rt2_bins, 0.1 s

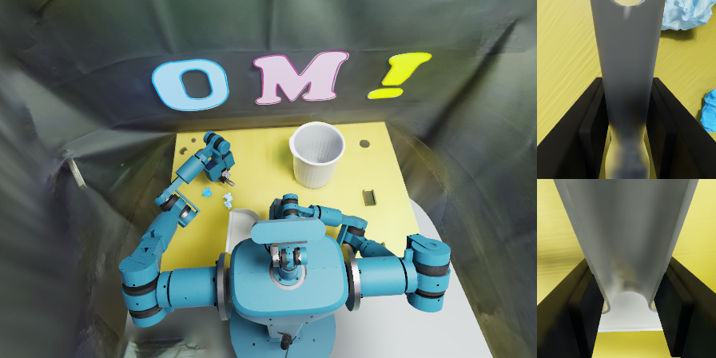R 325 36 65, 3 27 -96, -99 10 0, 25. L 590 241 67, -6 -5 -100, -69 73 0, 19. Camera -198 39 1359, 51 -1 -86, -5 -100 -2

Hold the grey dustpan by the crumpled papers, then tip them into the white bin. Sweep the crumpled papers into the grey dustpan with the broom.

0 128 128 133 128 128 128 255 127 128 137 128 128 128 255
